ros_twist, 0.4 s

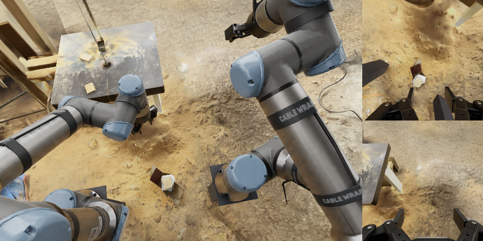R 380 -350 924, 47 1 -88, 0 -100 -1, 87. L 278 23 586, -3 2 -100, 55 -83 -4, 57. Camera -88 -70 1455, 39 -7 -92, -18 -98 0

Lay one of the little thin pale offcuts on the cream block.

right_twist: {linear: {x: 0.000, y: 0.000, z: 0.000}, angular: {x: 0.00, y: 0.00, z: 0.00}}
right_gripper: {position: 0.087}
left_twist: {linear: {x: 0.137, y: 0.182, z: 0.151}, angular: {x: -0.01, y: 0.02, z: 0.39}}
left_gripper: {position: 0.057}
